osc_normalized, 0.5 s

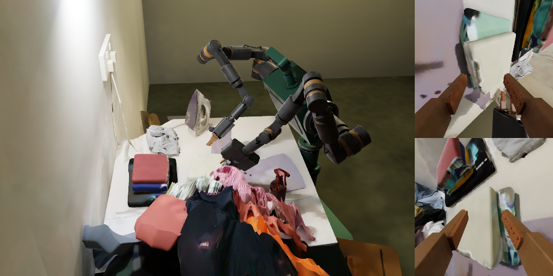R 423 -59 114, 75 9 -66, -43 -69 -59, 38. L 415 133 122, 35 -52 -78, 69 -42 59, 42. Camera 996 1472 1264, -28 -77 -56, -94 34 0

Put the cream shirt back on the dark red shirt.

[0.077, 0.017, -0.113, 0.004, -0.006, 0.037, -0.04, 0.017, -0.037, -0.109, 0.007, 0.008, 0.030, -0.16]
